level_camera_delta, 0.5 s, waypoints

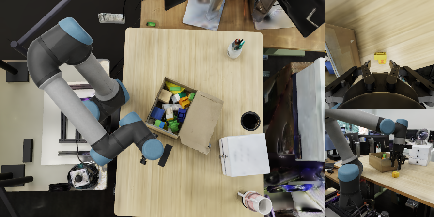R -69 1364 42, -12 99 5, -39 0 -92, 61. Camera 1436, 0 99 16, 100 0 0

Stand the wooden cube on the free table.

R500435500500500500501
